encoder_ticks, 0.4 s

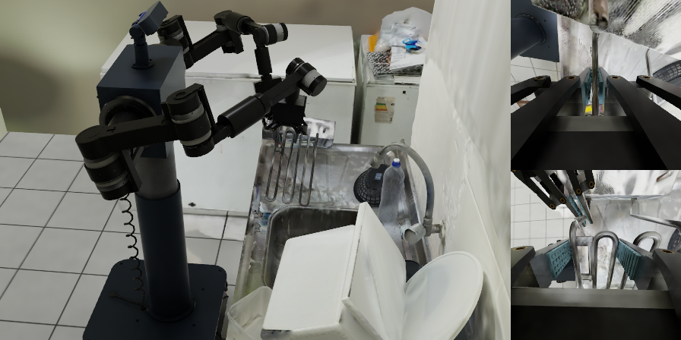R joints 14 92 -46 121 83 -37, 423 65 183, -8 43 -90, 99 -3 -10, 59. L joints -17 40 -107 77 -77 18, 395 143 126, 22 -30 -93, 95 27 14, 9. Camera 492 -1561 1166, -8 82 -56, 99 10 0
2211,3099,1523,3420,2992,1625,59,1855,2501,832,2925,1166,2250,9

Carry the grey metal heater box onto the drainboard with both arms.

2200,3106,1516,3409,2981,1632,18,1868,2477,810,2936,1172,2249,0
